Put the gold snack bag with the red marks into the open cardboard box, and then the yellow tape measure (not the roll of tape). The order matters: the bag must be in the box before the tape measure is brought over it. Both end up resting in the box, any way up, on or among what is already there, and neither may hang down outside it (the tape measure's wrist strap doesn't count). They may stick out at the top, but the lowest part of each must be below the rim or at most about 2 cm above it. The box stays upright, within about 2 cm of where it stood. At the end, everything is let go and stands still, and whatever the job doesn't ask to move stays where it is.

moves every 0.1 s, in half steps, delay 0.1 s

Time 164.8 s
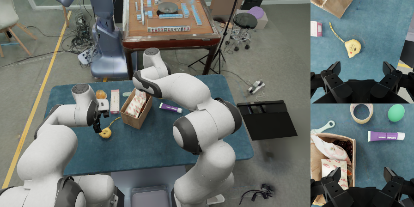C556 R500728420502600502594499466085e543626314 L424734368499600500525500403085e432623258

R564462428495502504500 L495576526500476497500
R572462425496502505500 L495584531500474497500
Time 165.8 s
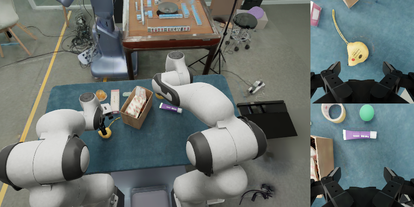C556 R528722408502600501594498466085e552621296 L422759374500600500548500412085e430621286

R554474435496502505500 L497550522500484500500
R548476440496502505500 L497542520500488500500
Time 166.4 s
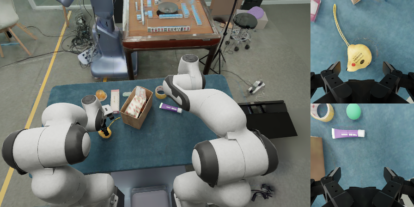C556 R541721402501600501594499465085e555621288 L422767376501600499555499416085e429622295

R515480459 L495514511
R513482461 L494512509
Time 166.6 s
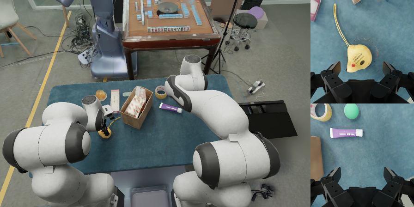C556 R543721401501600501594500465085e556621286 L422768376501600499556499417085e428622296

R512482462 L494510509
R512482462 L494508509
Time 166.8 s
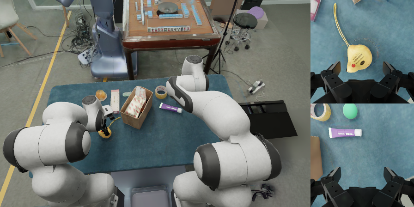C556 R545720400500600501594500465085e556621285 L422768376501600499556499417085e428623297

R513482463 L496508508
R508482467 L497506510
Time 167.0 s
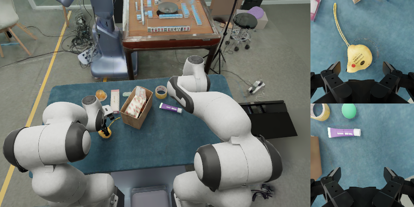C556 R546720399500600501594500465085e556621285 L422768376500600499556499417085e428623297

R504484468 L498506507
R499484471 L499506506
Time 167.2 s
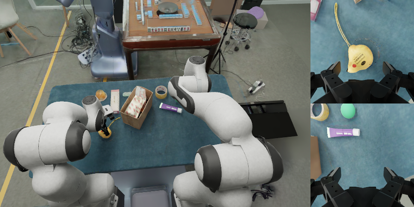C556 R547720399500600501594500465085e556621284 L422768377500600500556500417085e428623297

R496484471 L498504504
R497484472
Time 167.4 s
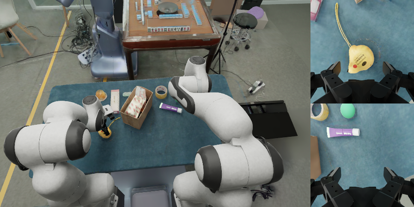C556 R547720399500600501594500465085e556621284 L422769377500600500556500417085e428623298

R497484472
R495484476
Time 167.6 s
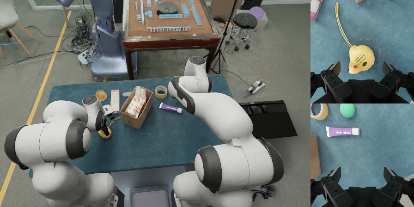C556 R547720398500600500594500465085e557621283 L422769378500600500556500417085e428623299

R495488484
R496494491
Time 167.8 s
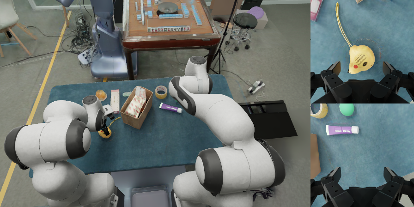C556 R547719396500600500594500465085e557621281 L422769378500600500556500417085e428623299

R495500496
R497504500
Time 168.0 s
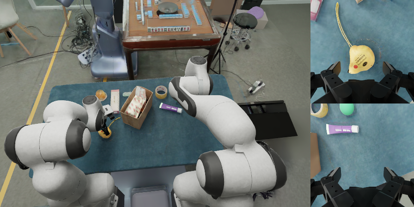C556 R547718395500600500594500465085e557621280 L422769378500600500556500417085e428623299

R498504504
R498502504
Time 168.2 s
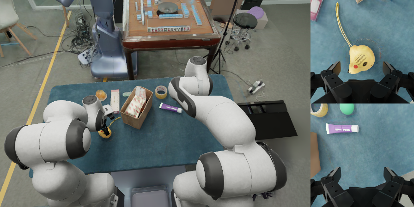C556 R547718394500600500594500465085e557621280 L422769378500600500556500417085e428623299

R499502506
R498502507
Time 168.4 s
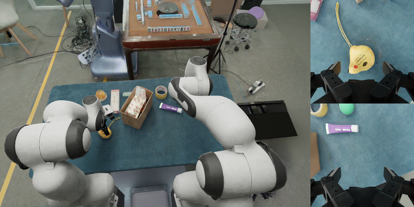C556 R547718394500600500594500465085e557621280 L422769378500600500556500417085e428623299

R496502505
R496502505
R496502505
R498502507
R499500506
R499498506
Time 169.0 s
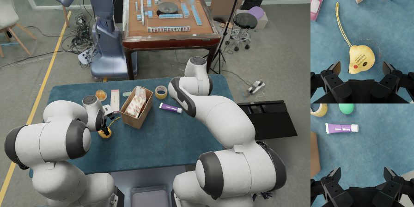C556 R547718394500600499594500465085e557621280 L422769378500600500556500417085e428623299

R499498506
R499498506
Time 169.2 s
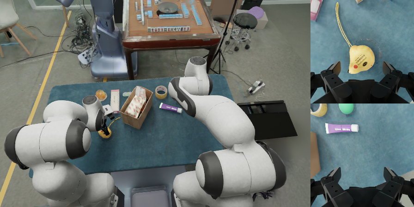C556 R547718394500600499594500465085e557621280 L422769378500600500556500417085e428623299

R498498504
hold
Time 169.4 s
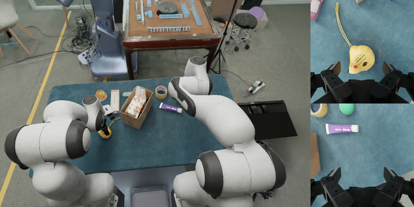C556 R547718395500600500594500465085e557621280 L422769378500600500556500417085e428623299

hold
hold
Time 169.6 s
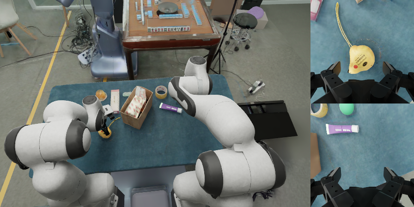C556 R546718395500600500594500465085e557621280 L422769378500600500556500417085e428623299

hold
L498510501
L495522504
L495534504
L496546501
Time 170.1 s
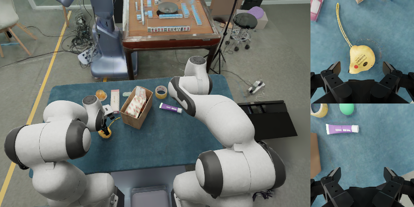C556 R546718395500600500594500465085e557621281 L422769378500600500556500417085e428623299

L496554501
L494558499
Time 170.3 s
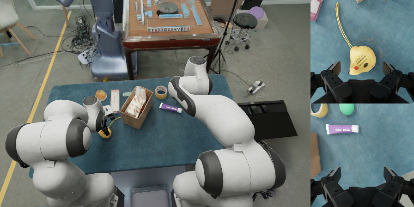C556 R546718395500600500594500465085e557621281 L422771378499600500556501417085e427624301

L496556501
L496554501
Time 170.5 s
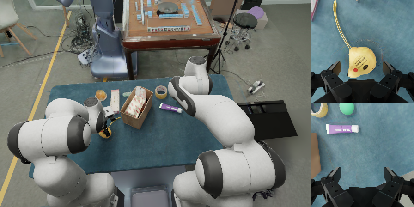C556 R546718395500600500594500465085e557621281 L422774378500600500555500417085e427625304

L495550504
L495548504
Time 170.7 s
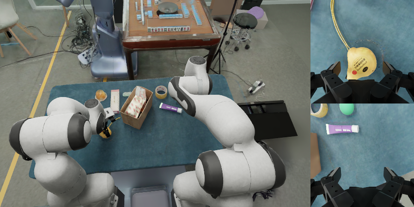C556 R546718395500600500594500465085e557621281 L422777377500600500555500417085e426625306

L494544502
L496542501
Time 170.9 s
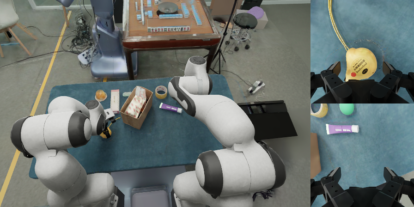C556 R546718395500600500594500465085e557621281 L422779377500600500555500417085e426626308

L495536504
L495532504
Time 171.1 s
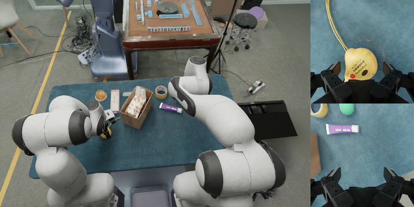C556 R546718395500600500594500465085e557621281 L422781377500600500556500417085e425627310

L496526505
L498522507
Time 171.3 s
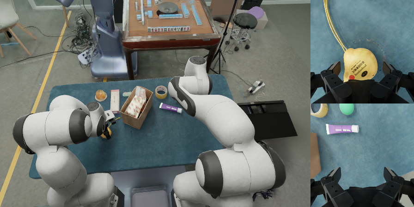C556 R546718395500600500594500465085e557621281 L422782377500600500556500417085e425628311

L498518507
L498516507
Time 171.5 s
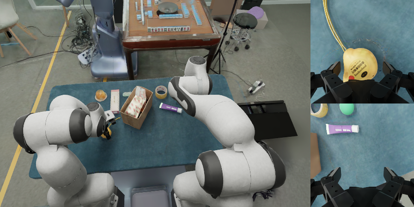C556 R546718395500600500594500465085e557621281 L422783376500600500556500417085e425628312

L496516508
L498516507
L498516507500496500460
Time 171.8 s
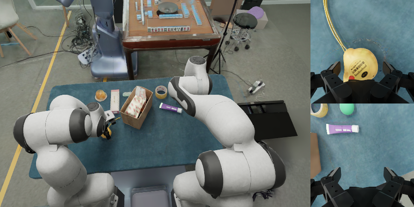C556 R546718395500600500594500465085e557621281 L421783377500600500556500417085e425628312

L499512506500498500460
L501508504500498500460
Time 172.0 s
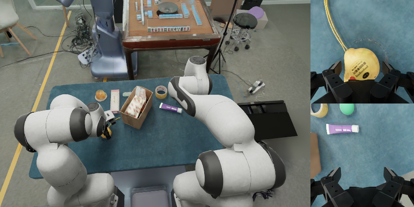C556 R546718395500600500594500465085e557621281 L421784377500600500557500418076e425629313

L501502502500500500460
L502494499500500500460
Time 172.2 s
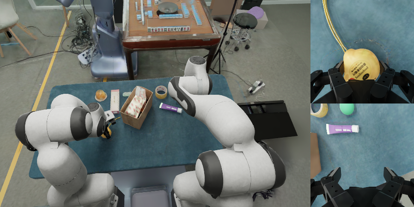C556 R546718395500600500594500465085e557621281 L421785377500600500557500418067e425629314

L500494500500500500460
L500494500500500500460
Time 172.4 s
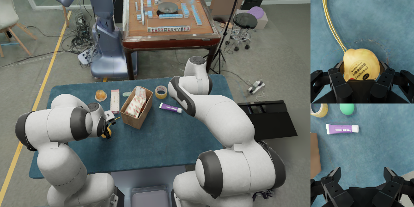C556 R546718395500600500594500465085e557621281 L421785377500600500557500418067e425629314

L500494500
L500494500
L500494500
L500494500
L500480500
L500466500
L502434499
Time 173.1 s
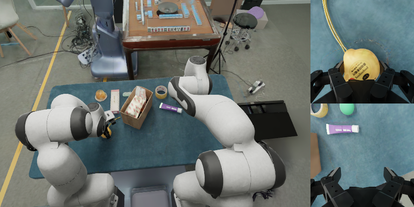C556 R546718395500600500594500465085e557621281 L421784377500600500557500418066e425629314

L502400496
L505358494
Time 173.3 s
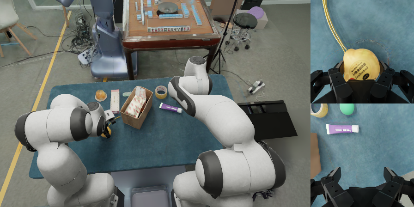C556 R546718395500600500594500465085e557621281 L421783378499600500557500418066e425628312

L510326493
L509356488
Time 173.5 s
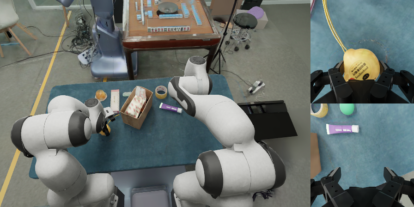C556 R546718395500600500594500465085e557621281 L421775379499600499558500418066e426625306

L523354491
L534356492
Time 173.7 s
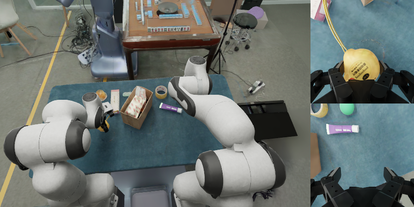C556 R546718395500600500594500465085e557621281 L421764381498600500558501418066e428623296

L562356509
L582356527
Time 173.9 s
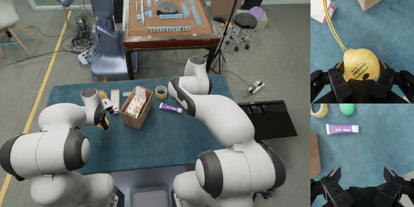C556 R546718395500600500594500465085e557621281 L422756382498600500558501418066e430621289

L592386534
L594416537
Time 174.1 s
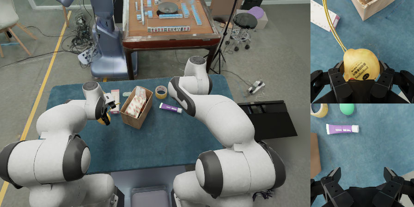C556 R546718395500600500594500465085e557621281 L428746385498600501557502418066e431621284

L590444535496502495490
L568464522495502494490
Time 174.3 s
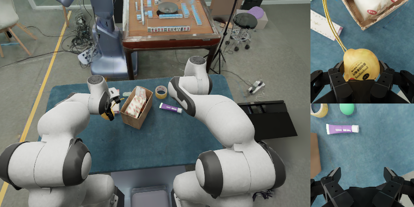C556 R546718395500600500594500465085e557621281 L434740389497600502556503417066e432621283

L569478526494506495490
L572484531494512495490
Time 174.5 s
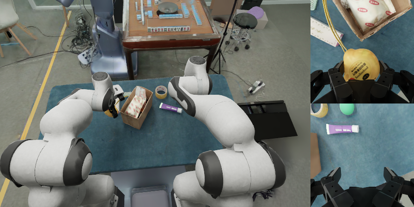C556 R546718395500600500594500465085e557621281 L439738392498600503555504417066e433621285

L581484540494516495490
L571486532494514495490
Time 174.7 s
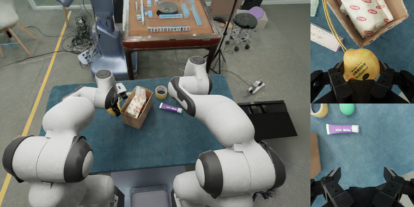C556 R546718395500600500594500465085e557621281 L444737395498600503552503415066e433621287

L572486534495514496490
L573486538493516498490
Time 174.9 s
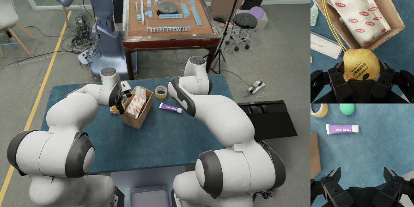C556 R546718395500600500594500465085e557621281 L449737398499600503549503413066e433622291

L577486540494518499490
L565486534494516499490
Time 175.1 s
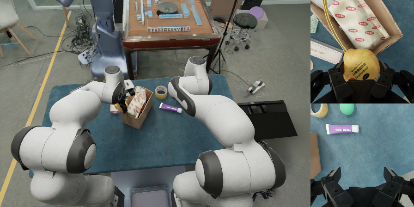C556 R546718395500600500594500465085e557621281 L454737401500600502546502411066e434622294

L557488530494516499490
L546488526494512499490
